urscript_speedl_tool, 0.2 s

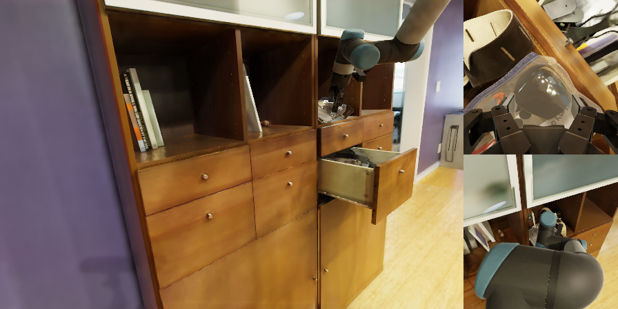R 446 63 1027, -5 90 44, -15 43 -89, 67. Camera 131, -2 23 97, 100 9 0

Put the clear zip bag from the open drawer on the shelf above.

speedl(in_tool([0.001, -0.001, 0.001, 0.00, 0.00, 0.00]), a=5)
rq_move(174)
